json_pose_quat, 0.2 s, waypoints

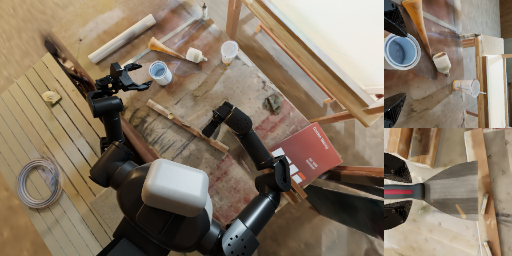R 396 14 106, 5 1 -100, 12 99 1, 30. L 378 454 238, 76 -28 -59, -37 -93 -3, 92. Camera 251 -31 1166, 1 15 -99, 54 -84 -12
{"right": {"position": [0.396, 0.014, 0.106], "rotation": [0.024, 0.062, 0.998, 0.006], "gripper": 0.030}, "left": {"position": [0.378, 0.454, 0.238], "rotation": [0.072, 0.874, -0.176, 0.447], "gripper": 0.092}}

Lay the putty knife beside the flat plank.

{"right": {"position": [0.411, 0.034, 0.068], "rotation": [0.026, 0.007, 1.000, -0.002], "gripper": 0.000}}
